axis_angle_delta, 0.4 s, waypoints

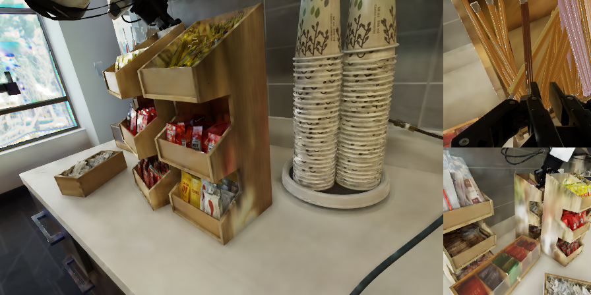R 664 -6 326, 53 -24 -82, -38 -92 2, 18. Camera 205 -518 329, 66 64 -38, 66 -75 -12

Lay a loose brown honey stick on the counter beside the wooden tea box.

position: 0.2 0.0 0.2; rotation: -0.17 -0.98 0.03 0.2; gripper: 1.8
